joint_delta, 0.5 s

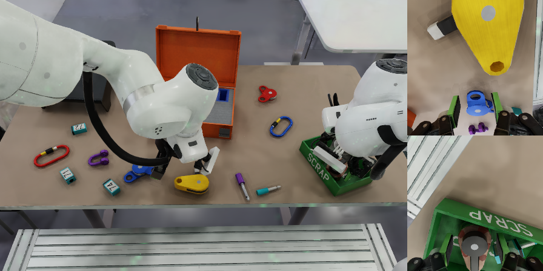R joints 13 -20 -7 -165 -5 145 -116, 346 -370 25, 0 0 -100, 76 64 0, 62. L joints -31 5 -16 -133 22 124 42, 352 111 33, 7 33 -94, -97 23 1, 46. Camera -135 12 713, 66 -3 -75, -2 -100 2

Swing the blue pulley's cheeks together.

R500500500500500500500499 L502511505488518524486496
